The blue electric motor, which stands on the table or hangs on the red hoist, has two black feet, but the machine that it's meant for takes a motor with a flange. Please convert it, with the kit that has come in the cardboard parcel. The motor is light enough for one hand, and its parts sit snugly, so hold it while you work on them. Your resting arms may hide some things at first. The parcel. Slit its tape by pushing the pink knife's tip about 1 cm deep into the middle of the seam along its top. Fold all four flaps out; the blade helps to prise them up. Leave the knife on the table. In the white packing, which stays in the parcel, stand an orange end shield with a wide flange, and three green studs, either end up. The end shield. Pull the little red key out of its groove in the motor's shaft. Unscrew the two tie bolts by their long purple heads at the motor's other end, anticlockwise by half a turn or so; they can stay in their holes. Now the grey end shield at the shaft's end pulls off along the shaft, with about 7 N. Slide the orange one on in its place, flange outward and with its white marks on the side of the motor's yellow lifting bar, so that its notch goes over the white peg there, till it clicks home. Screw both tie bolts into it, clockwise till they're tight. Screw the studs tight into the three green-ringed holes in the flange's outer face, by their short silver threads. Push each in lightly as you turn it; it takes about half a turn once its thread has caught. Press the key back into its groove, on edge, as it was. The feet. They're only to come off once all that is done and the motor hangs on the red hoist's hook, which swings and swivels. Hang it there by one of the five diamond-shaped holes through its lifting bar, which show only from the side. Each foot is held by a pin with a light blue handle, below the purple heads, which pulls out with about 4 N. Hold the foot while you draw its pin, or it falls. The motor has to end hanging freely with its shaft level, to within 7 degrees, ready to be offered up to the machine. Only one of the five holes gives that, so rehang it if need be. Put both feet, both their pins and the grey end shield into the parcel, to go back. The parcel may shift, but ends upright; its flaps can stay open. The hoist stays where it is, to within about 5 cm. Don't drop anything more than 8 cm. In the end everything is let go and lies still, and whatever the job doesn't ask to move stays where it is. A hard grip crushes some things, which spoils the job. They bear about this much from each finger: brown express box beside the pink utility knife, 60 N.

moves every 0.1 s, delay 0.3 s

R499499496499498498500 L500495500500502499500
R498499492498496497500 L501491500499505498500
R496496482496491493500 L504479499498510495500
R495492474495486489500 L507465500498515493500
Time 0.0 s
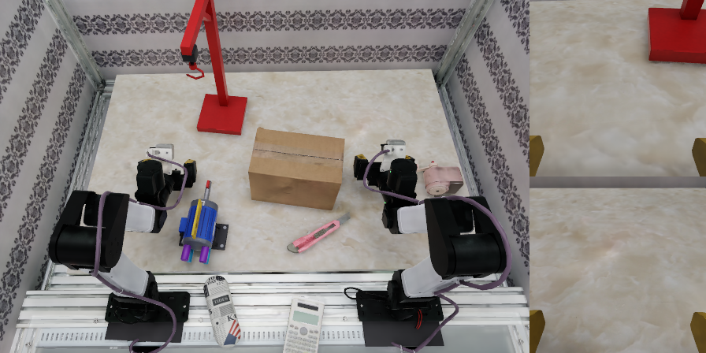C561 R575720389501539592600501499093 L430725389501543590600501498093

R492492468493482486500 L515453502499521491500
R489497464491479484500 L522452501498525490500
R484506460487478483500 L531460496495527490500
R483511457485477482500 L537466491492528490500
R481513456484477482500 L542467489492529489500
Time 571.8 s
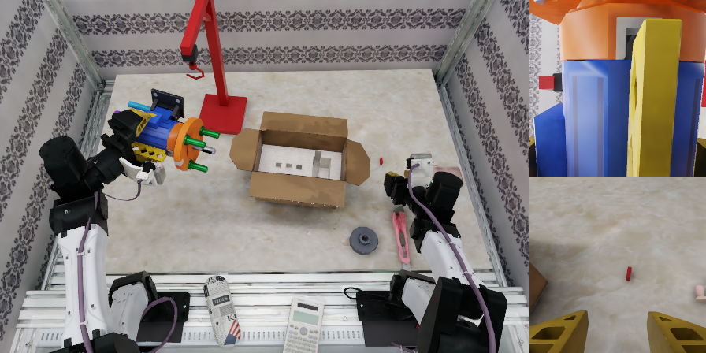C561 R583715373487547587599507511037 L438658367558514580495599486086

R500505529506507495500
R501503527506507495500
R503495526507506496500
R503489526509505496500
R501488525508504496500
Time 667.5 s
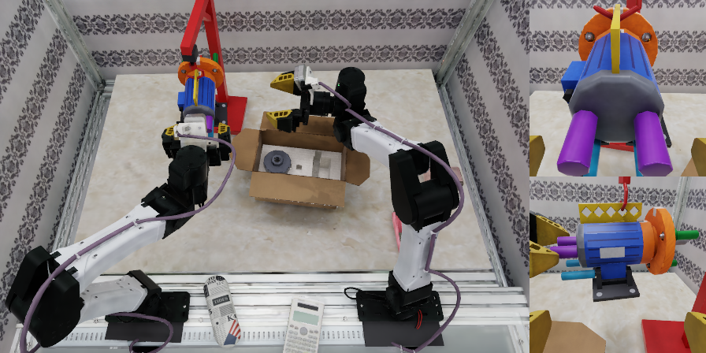C561 R498672399401499512512496599085 L458675382495514599600500505092

hold
hold
R497503501500499498500 L501501496
R493505502500499497500 L501500492
R485510504500498493500 L501500483
R479512507501497490500 L500499475500500499500
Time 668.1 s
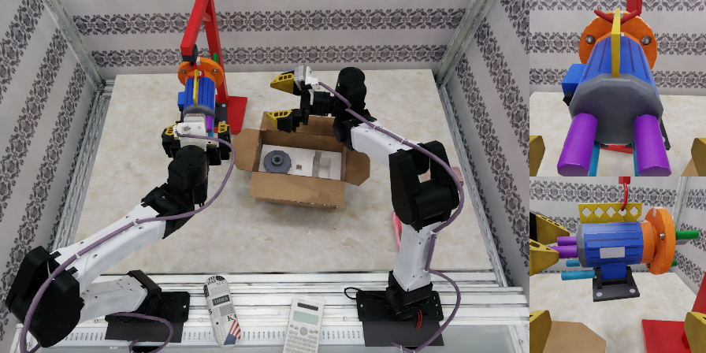C561 R498672399401499512512496599085 L458674382495513599600499505092

R469518507501495487500 L499503476500499496500
R464532508499495484500 L498510480500498494500
R464545510496496481507 L499519489500497490500
R465550510495497479507 L501522494502497486500
R469547508495497480506 L503517497505497482485
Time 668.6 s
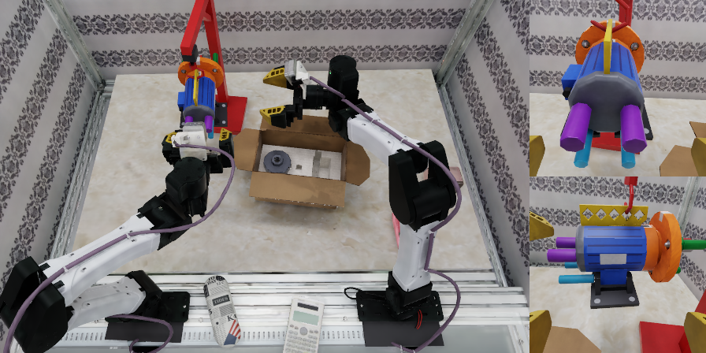C561 R494669400400504509508491599085 L460672376499510600600495502092

R473542505496497481500 L505514499506497480485
R483536502496498485500 L504508500505498484492
R488532501496499488500 L504507501506498483478
R491529500496499490500 L504507501507498482478
R492524501497499492500 L504508501505499486489
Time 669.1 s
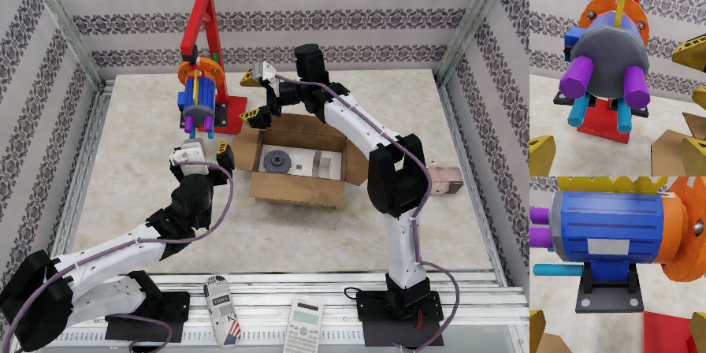C561 R480678403403524503500490599092 L462681372498508600598479504078

R493521501497499494500 L503507502505499486486
R494519500497499496500 L503503503506499485486
R495517501498499497500 L503506503505499486492
R494516501 L503507505504499487500
R494516502 L502504506505499486500
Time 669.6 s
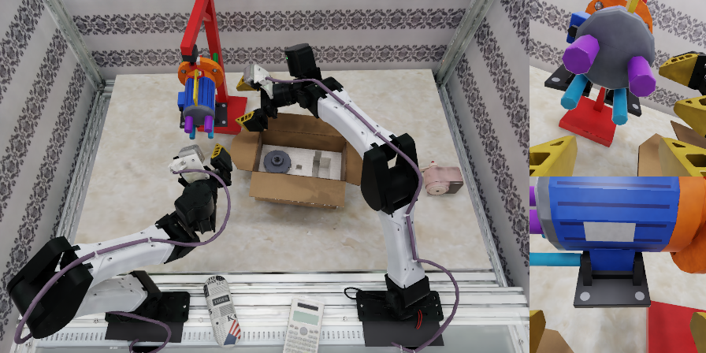C561 R478681403405532502499492600092 L463684373498502600592461503046

R495514501 L502503506504499488500
R497509500 L500503505503499490500
L499502504503499491500
R500497500 L499503503502500495500
R500496500 L499505503
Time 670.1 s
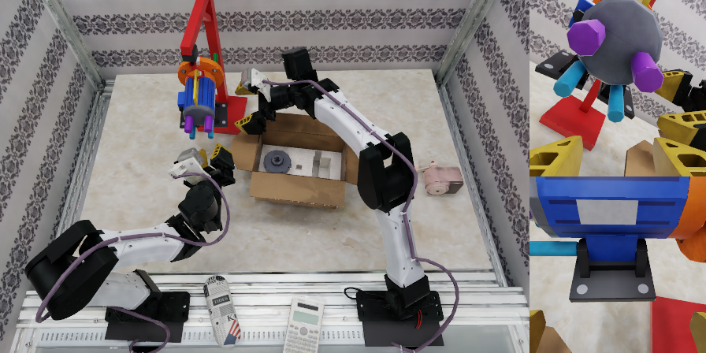C561 R477686403406534501498494600092 L465685374497497600585447501042

R500496500 L498505502
R500497500 L499506503
R500498500 L500507503
R500498500 L500508503498500502500
R500498500 L500507502498500502500
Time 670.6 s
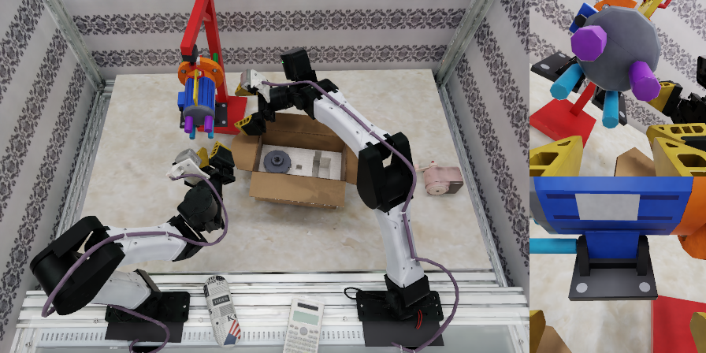C561 R477686403406535500498494600092 L465684375497493600580440499042

L500505501
R500498500 L501503500
L500503500
L501502500
L501502500
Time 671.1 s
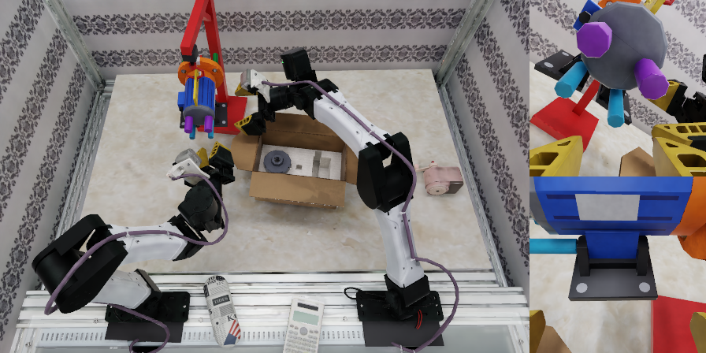C561 R477686403406535500498494600092 L464685375496494600580441500042

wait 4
R498499499 L500500502
R497500499 L500500504
R493501498 L499500508
R489502497501500499500 L500499512
R486504497 L501497514
R485505499 L505494515
R486509501 L507490516502503499500
R488511504 L508488516502503499500
R491511506 L508488513503503498500
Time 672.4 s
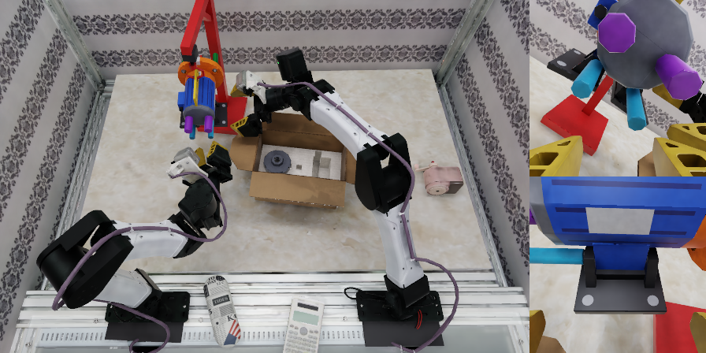C561 R475685402406535500497492600092 L462688377493496600582442503042

R491511507 L508489512502503498500
R491510506 L508490512502503499500
R490509506 L507487513503503498500
R490510505 L507488512503503498500
R490510505 L507488511503503498500
